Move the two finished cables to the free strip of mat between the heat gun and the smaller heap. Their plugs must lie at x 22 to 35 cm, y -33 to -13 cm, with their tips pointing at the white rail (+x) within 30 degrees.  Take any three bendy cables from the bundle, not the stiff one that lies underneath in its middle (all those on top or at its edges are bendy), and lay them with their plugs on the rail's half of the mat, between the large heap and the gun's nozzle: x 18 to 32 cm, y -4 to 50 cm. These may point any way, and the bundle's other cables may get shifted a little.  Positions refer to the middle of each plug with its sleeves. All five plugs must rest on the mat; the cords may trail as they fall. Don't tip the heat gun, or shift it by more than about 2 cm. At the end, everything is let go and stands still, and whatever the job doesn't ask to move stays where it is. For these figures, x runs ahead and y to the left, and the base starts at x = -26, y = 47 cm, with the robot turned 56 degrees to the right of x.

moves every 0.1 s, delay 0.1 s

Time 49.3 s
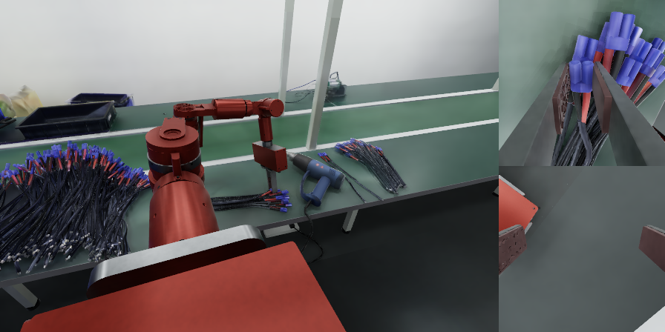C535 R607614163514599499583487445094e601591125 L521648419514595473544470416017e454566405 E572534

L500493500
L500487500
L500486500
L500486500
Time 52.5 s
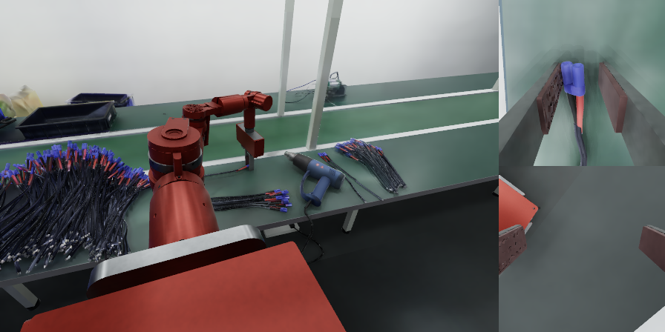C535 R607614163514599499583487445094e601591125 L499650460500600500545500411029e460567406 E572534

hold
hold
L500494500
L499488500
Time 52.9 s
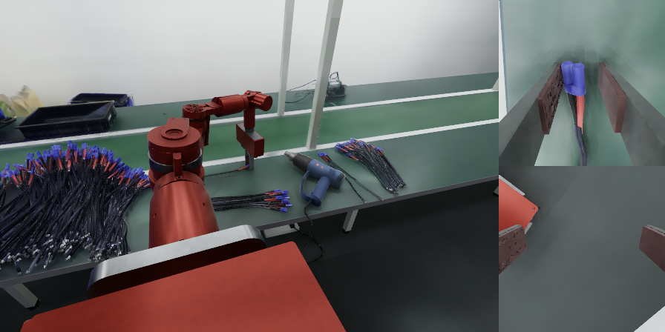C535 R607614163514599499583487445094e601591125 L499650460500600500545500411028e460566406 E572534

L500486501
L500486500
L501486500
L500486500
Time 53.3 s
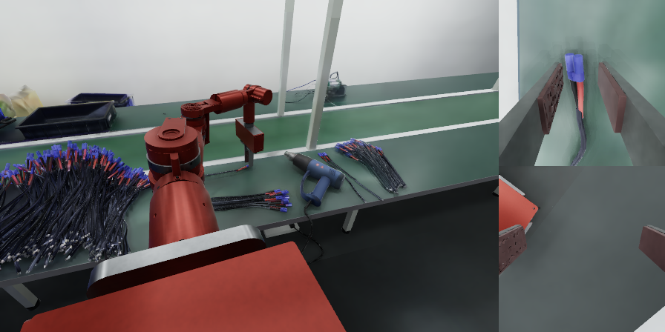C535 R607614163514599499583487445094e601591125 L498645460500600500545500411028e459566406 E572534

L500492500
hold
hold
hold
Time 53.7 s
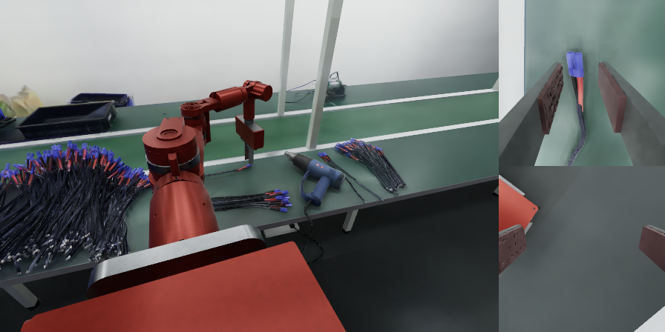C535 R607614163514599499583487445094e601591125 L498642460500600500545500411028e459565406 E572534

L504500498e502500500
L515500491499501500500e503500500
L527500481499502500500e504499501
L537500471500503500500e504499500
L542499463500503499500e504499501
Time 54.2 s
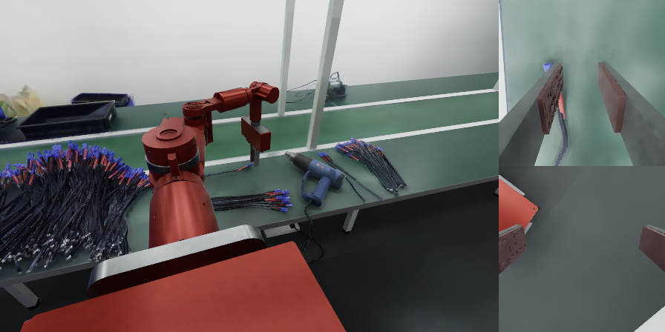C535 R607614163514599499583487445094e601591125 L506642454500600500544500410028e461565406 E572534

L542499456500504500500e506499501
L539498451500504500500e508499501
L534498449500504500500e507499501
L527499452500504500500e507499501
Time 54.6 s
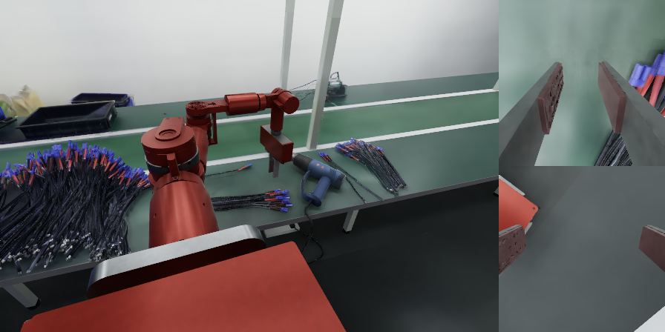C535 R607614163514599499583487445094e601591125 L524641434500600500540500408028e463565407 E572534

L520499458500503500500e506500500
L513498467500502500500e504500500
L507499481e502499500
L502500494e500499500
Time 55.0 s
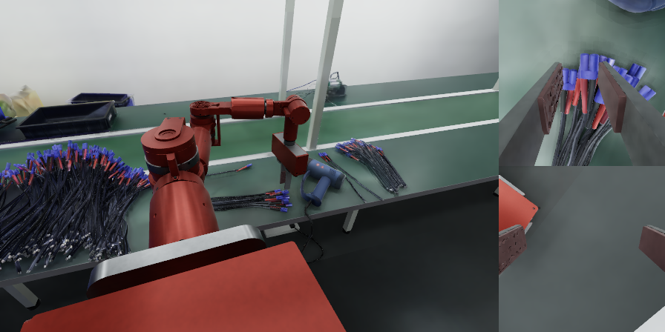C535 R607614163514599499583487445094e601591125 L532641418500600500537500407028e466565407 E572534

hold
hold
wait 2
L501505499e500501500
L503514499e502502500
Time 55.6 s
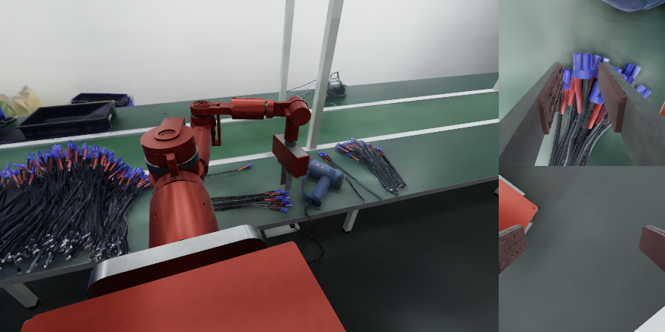C535 R607614163514599499583487445094e601591125 L532641417500600500537500407028e466564407 E572534

L502515499e502502500
L501507499e500501500
hold
hold
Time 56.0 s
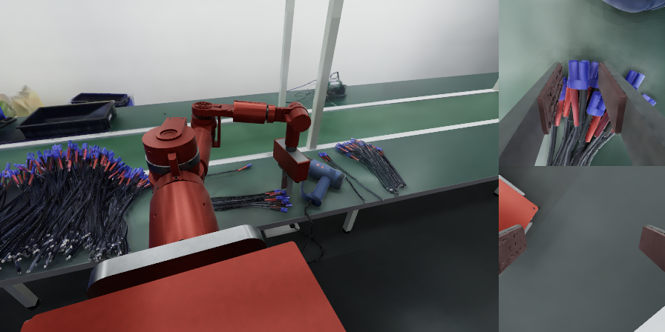C535 R607614163514599499583487445094e601591125 L533645416500600500536500407028e467565407 E572534

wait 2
L499501500
L498503501500501500500
L499505501
L499506500
L499506500
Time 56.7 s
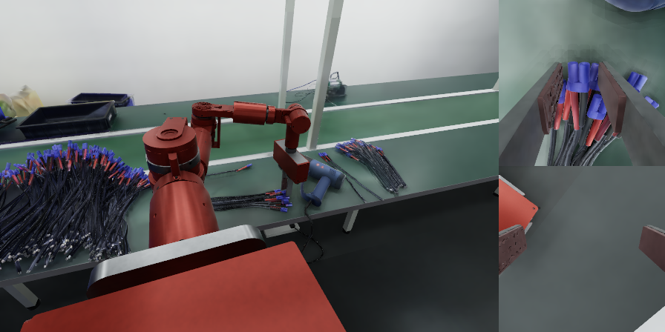C535 R607614163514599499583487445094e601591125 L533647416500600500536499407028e467565407 E572534

L500506500
L500504500500500500495
L500501500500500500495
L499500500500500500490
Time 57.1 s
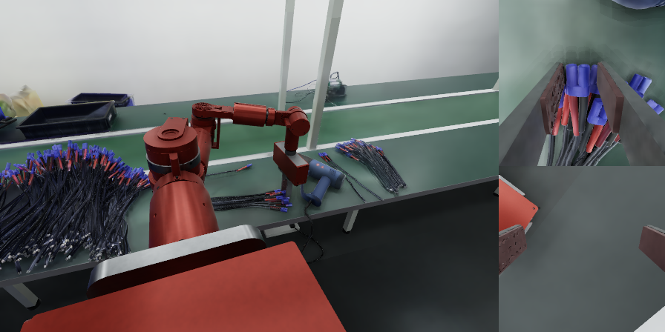C535 R607614163514599499583487445094e601591125 L533648416500600499535499406026e467566407 E572534

L499500501501500500490
L500500501501500500490
L500500501500500500490
L499501501500500500491
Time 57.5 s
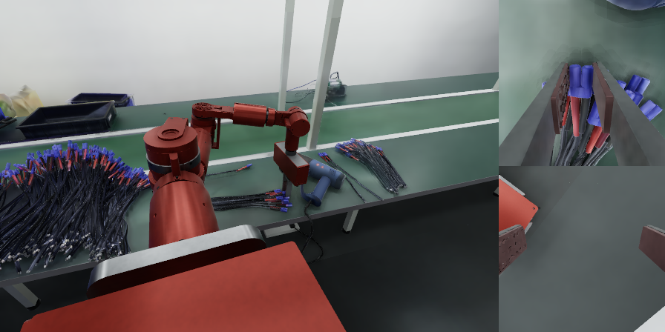C535 R607614163514599499583487445094e601591125 L533648416501600500535499406018e467566407 E572534

L499501500500500500495
L500500501500500500495
L500499501500500500495
L499498500500500500505
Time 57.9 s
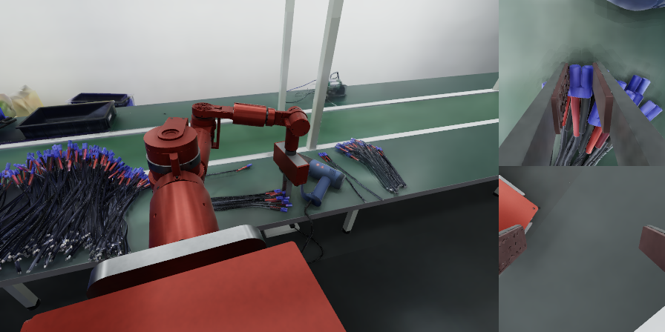C535 R607614163514599499583487445094e601591125 L533648416501600499535499407018e467566407 E572534

L499498501
L499498501
L500493500
L500488500
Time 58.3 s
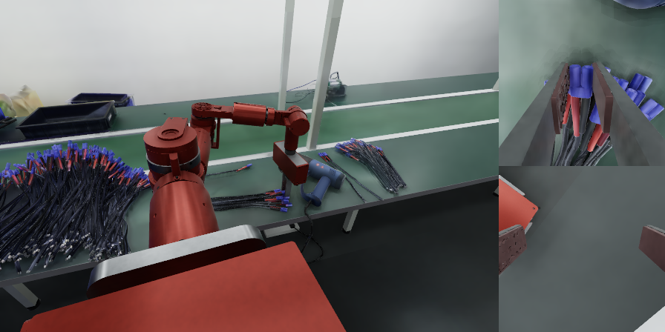C535 R607614163514599499583487445094e601591125 L533648417500600500536500407018e466566407 E572534

L500486500
L500486500
L500486500
L500486499
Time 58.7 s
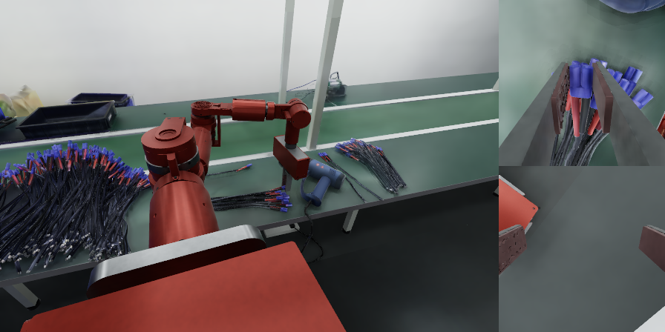C535 R607614163514599499583487445094e601591125 L532642417500600500536500407018e466565407 E572534

L500493500
hold
hold
hold
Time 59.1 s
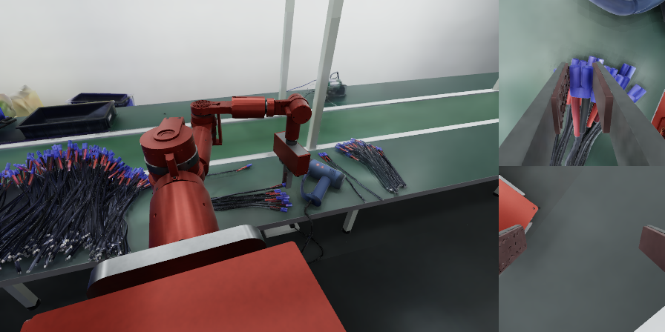C535 R607614163514599499583487445094e601591125 L533639417500600500536500407018e466564407 E572534

L499501504e500500500
L496504516500499500500e500501500
L490507531499497500500e499502500
L483510543498496500500e498502500
L475512550499496500500e498502500
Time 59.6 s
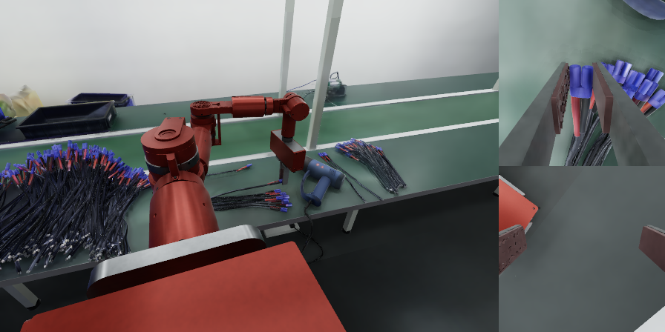C535 R607614163514599499583487445094e601591125 L531641424500600499537499407018e466565407 E572534

L469512552500495500500e497503500
L465511550500495500500e498503500
L464509543501496501500e498502500
L469506532502497501500e498501500
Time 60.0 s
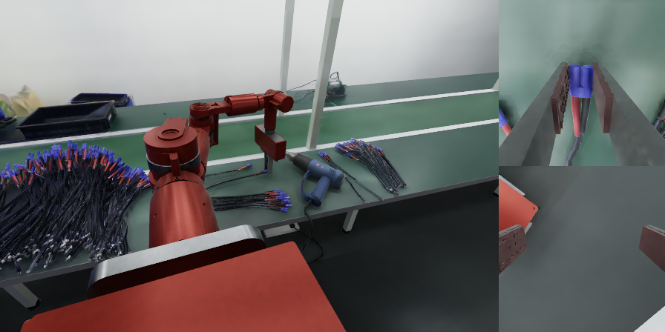C535 R607614163514599499583487445094e601591125 L516646449501600499544498410018e465566407 E572534

L481503518e498501500
L493501507e500500500
hold
hold
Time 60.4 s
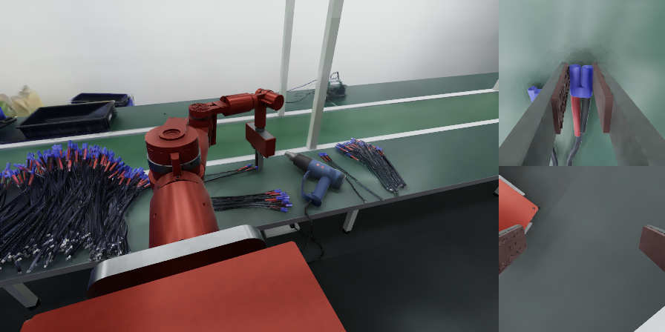C535 R607614163514599499583487445094e601591125 L509648456500600500546500411018e464566406 E572534

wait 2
L499501500500499500500
L498503500
L499504500
L500504500
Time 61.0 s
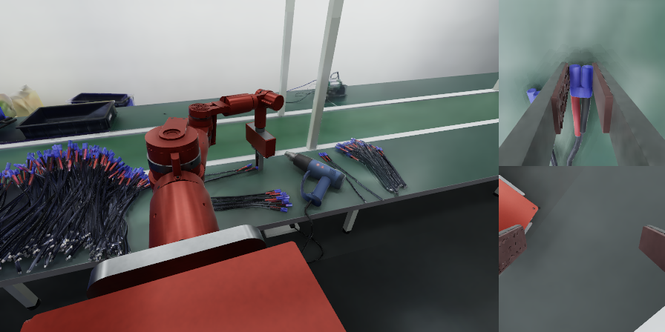C535 R607614163514599499583487445094e601591125 L509648456500600500546500411018e464566406 E572534

L499505500
L499505500
L500503500500499500514
L500501499500499500510
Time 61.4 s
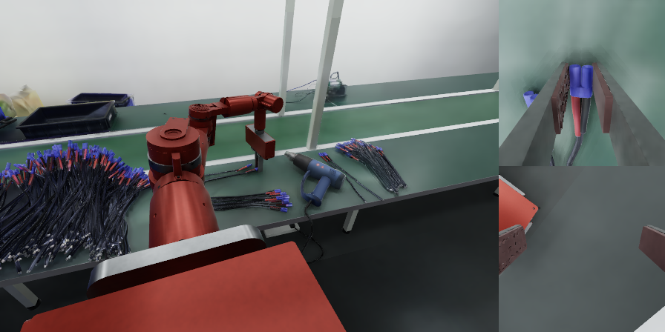C535 R607614163514599499583487445094e601591125 L509650456500600500546500411018e464567406 E572534

hold
hold
hold
hold
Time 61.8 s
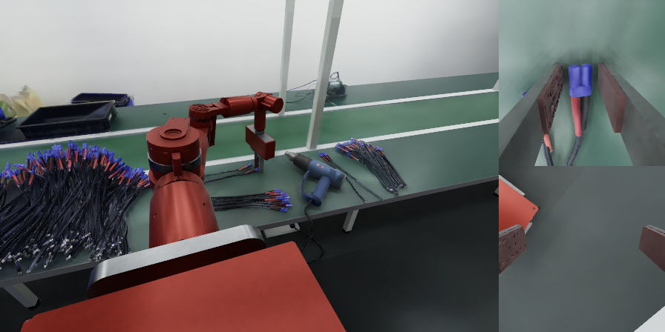C535 R607614163514599499583487445094e601591125 L509650456500600500546500411028e464567406 E572534

hold
L500494500
L500488500
L500486501
L500486501
L500486500
